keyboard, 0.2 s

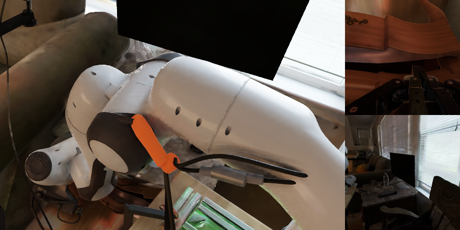R -197 970 613, 13 85 51, -92 -9 38, 0. Camera 875, 8 73 68, 99 -10 0

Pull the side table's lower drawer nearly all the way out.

> d2 f14 w8 x1
